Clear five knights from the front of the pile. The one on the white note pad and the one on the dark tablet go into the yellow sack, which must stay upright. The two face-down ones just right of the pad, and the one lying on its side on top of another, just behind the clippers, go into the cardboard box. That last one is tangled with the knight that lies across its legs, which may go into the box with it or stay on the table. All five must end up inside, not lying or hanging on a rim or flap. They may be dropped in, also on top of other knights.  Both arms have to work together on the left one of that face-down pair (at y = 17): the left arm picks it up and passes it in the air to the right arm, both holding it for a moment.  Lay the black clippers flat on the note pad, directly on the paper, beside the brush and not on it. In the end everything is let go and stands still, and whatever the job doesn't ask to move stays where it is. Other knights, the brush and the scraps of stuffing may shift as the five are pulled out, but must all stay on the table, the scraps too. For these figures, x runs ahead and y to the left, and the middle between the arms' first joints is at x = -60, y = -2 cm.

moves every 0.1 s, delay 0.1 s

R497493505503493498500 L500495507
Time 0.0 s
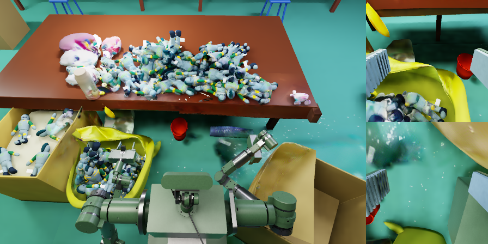C555 R603802391500600500502500400086e551777348 L403794414501534594600503498086e396807272

R496483511507487497500 L499492513498498500500
R493475515510481495500 L499487519498497500500
R491471519513476493500 L499484523498498499500
R490467522515472493500 L499481528498498499500
R489463523515469492500 L499477532497497500500
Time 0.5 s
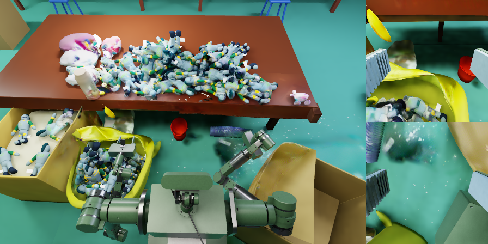C555 R599791398506598517536514408086e550777347 L402788423498537593600502501086e397809288

R488462524516469492500 L498475534497496499500
R488462524516469492500 L499474536497496499500
R487462524515470491500 L499474536497497499500
R487463525515470491500 L499473536498497499500
R483467530514471488494 L499473536497496500500
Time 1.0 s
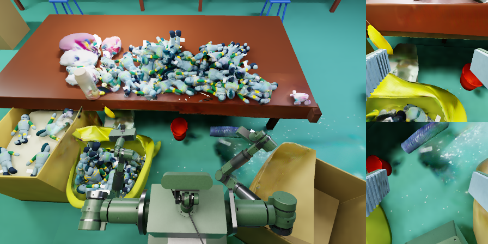C555 R592772411501589546584524452086e553776350 L402775441493543590600501507086e399805320

R480470534514473485494 L500473536497496499500
R475476539512475481494e514507503 L500473536497497499500
R472480544511478478495e518510502 L499474536497497499500
R470483546511479475494 L499474536497496499500
R468484548511479474500 L499475536497496499500
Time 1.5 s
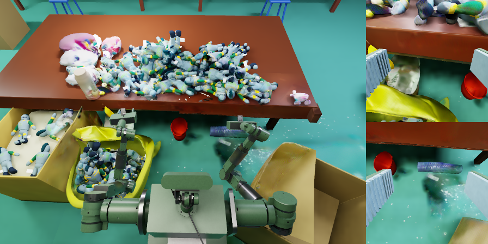C555 R578759432502576564600496502075e559778353 L401761461487548587599501514086e403793348

R467485548511479474495 L499478537497496499500
R468484548512480474500e529502513 L499482538497496499500
R468483548511480474494e532499517 L499485539497497499495
R469483549511479474495 L498488540496497499495
R468482549511479474494 L497493541496496499500
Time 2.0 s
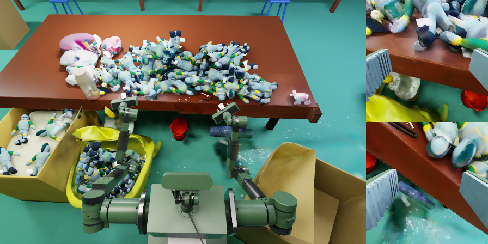C555 R560753459507560580577446534066e570779358 L400752482482554582598500521082e406776367

R468482549511480474495 L498496542496496499500
R468482548512480475495 L498498540496496500500
R467481548512479475500 L497497539497497500500
R470482544510481477500 L498498534497497499500
R472483540509483479500e502478517 L499499529497497499500
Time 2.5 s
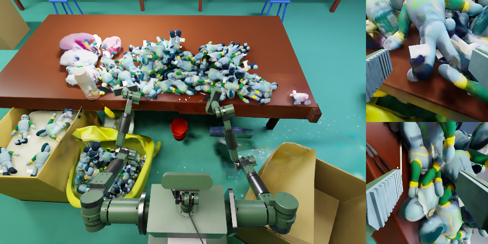C555 R541747485497542591525413542058e578771367 L398751504476560576596501529082e408757380

R478485532508487483500e497482512 L500498523
R483487525507490487500 L500498519498499500500
R491491513504494493500 L501499511
R498493503 L502499503
R500495500
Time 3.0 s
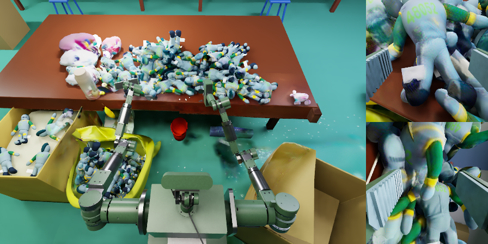C555 R532743498488536593495407535057e580764373 L397751513474563574595501532082e409744386

R500495500 L502501499
R500495500 L502501499
R501495500 L502501500
R501496500
R500498500
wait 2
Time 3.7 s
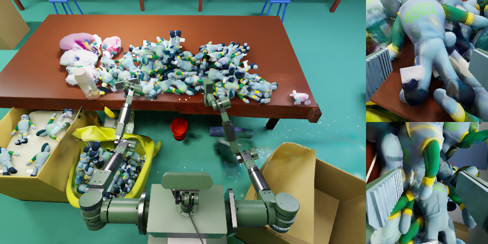C555 R533742498488535593495406535057e580763373 L397751514475563574595501532082e409744386

hold
R499501505 L499504503
R499503509 L497507507
R498505513500500500494 L496510511
R497506517500500500494e487493501 L495511514
R497506519e484491501 L494513516
R495507520 L494514517
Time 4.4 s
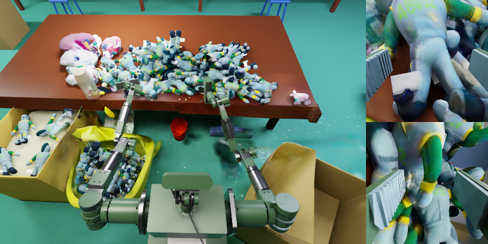C555 R532744505488535593495406535052e577761374 L396756519475563574595501532082e409741387

R496507520 L494514516
R497505518 L495512515
R498504514 L496509511
R498502511e489491501 L496506509
R499501506500500500460e490496499 L498502505501500500460
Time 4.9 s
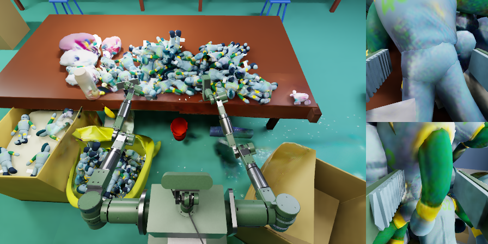C555 R531748514488535593495406535052e574754377 L393764526475563573595501532082e409732390

R499501501500500501460 L500498501501500500460
R500500500500501501464 L500501500500500500460
R500499500500501501474 L499500500500500500460
R500499500500500501476 L499500500500500500460
R500499500500500501477 L500500500500500500460
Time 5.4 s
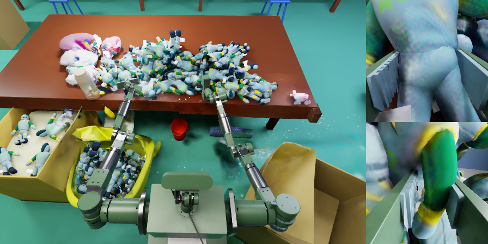C555 R531748515489535593495406535024e572754377 L393763527475562574595499532052e409730390

R500499500500500500477
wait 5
R500496500501501503490 L500496501502500501490
R500493499502502505490 L500491503503499501490
R500489498502504508490 L499486504505498502490
R500486498503504509490 L500478505507498503490
R499482498504504510490 L499471503507498503490
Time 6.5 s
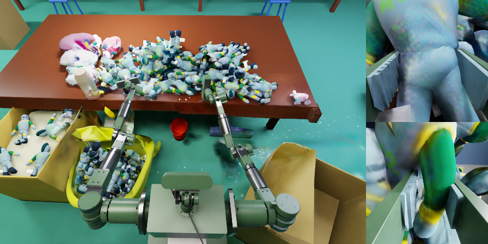C555 R531747514490534594504406534023e570755376 L393759528472558577594500534052e409732390

R499479497504505512490e486503494 L498464502508499502490
R497476496505506513490e484503493 L496460495508500502490
R495474496506506514490 L494459488507500502490
R495472496507505515490 L493468474505500501490
R495470495507505516490 L493478462503500501490
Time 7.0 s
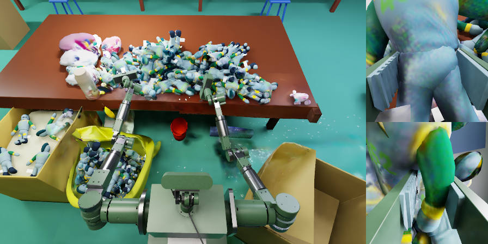C555 R532740513496527596525407527025e565756373 L392738525470545584594500534052e406740387

R495469494507505515490 L494493450501501500490
R496469494506504515490 L495505441499502499490
R497470492505503516490 L494511438498502499490e484545474
R498469491504503517490 L494511437498502499490e485541473
R501470489503502516490 L494512436498502499490
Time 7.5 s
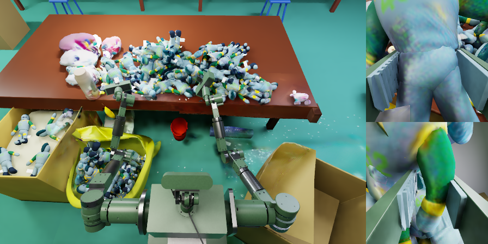C555 R530727510499517599551415515027e559756370 L388735495472545585595500531052e399763376

R503470487502501513490e501499501 L494511437
R506479485500501509490e504501502 L494512437498501499490
R509479484500502507490 L495514438497502498490
R512482482500503506490 L496520442496502498490
R515483480500504505490 L496527445496501498490
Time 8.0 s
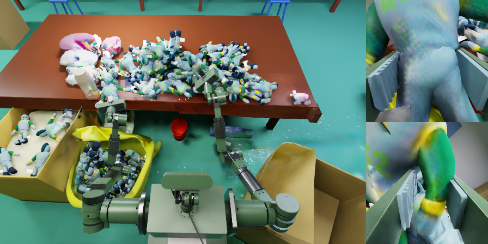C555 R533710502499512599570429509027e557756370 L385741462476548584596501527051e395780362

R517486478500506504490e503504499 L497536450494500498490
R518488477500508503490e505504500 L498544454492500498490
R522490476499510502490 L499548456492500497490
R525491474499510502490 L499551457491500497490
R527493475499511502490 L498552458490500497490
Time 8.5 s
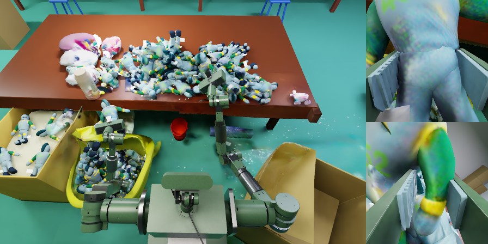C555 R544702489513512598575434498027e556757368 L383763436479559577597501526051e393794344

R529495476499512501490e507503502 L498551460491499497490
R532497476499512501490e513504505 L499551465491499497490
R536499477499513501490 L500552470490500497490
R537500477498513501490 L500552477490500497490
R537500477498513501490 L500551483490500496490
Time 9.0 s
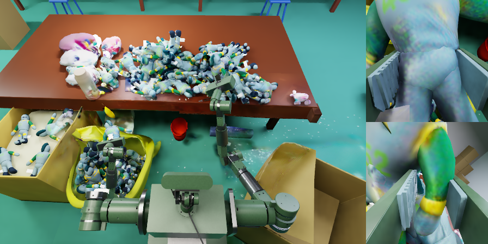C555 R563700474537516591575437480027e558759368 L382793416482575564597501526051e395805321

R534500479499511500490e512502505 L500547487490500496490e508506478
R530500482499510500490e514502506 L500544489491499497490e508505483
R525500486499509501490 L501535492493499498536
R519500488499506501490 L500527494495500498536
R510500494499503500490 L500513497497500499526
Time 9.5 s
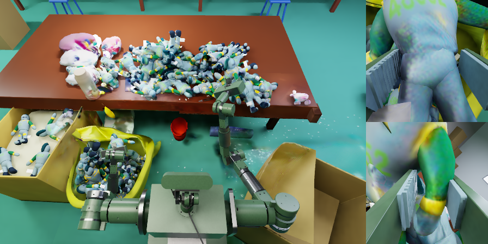C555 R576701466552518584572437470027e561760369 L382813411485584553597501525070e397807311

R502500499 L500503499499499500506
hold
hold
hold
hold
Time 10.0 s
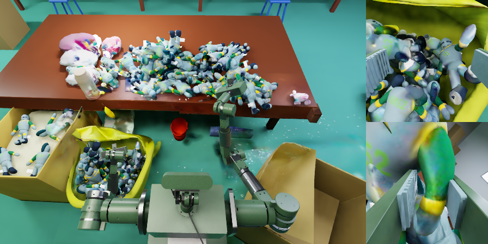C555 R578701465553519583571437469027e561760369 L381815410485585551597501526086e397807310

hold
R508496498501501500490e501500500
R532485492504505500490e503500501
R564472481508511501490e506498503
R594466466510517502490e508496505
